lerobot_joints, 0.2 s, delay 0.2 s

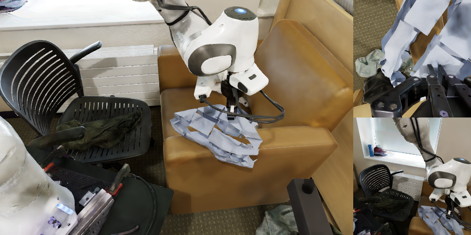R joints -17 26 -24 -125 20 154 26, 431 -403 73, 6 -10 -99, 99 13 5, 9. Camera -106 -394 642, 63 21 -75, 31 -95 -1
{"j1.pos": -17.2, "j2.pos": 25.5, "j3.pos": -24.1, "j4.pos": -124.5, "j5.pos": 19.9, "j6.pos": 153.7, "j7.pos": 25.6, "grip.pos": 10}

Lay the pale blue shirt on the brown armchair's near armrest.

{"j1.pos": -24.4, "j2.pos": 37.1, "j3.pos": -19.8, "j4.pos": -109.6, "j5.pos": 23.1, "j6.pos": 149.1, "j7.pos": 20.7, "grip.pos": 0}
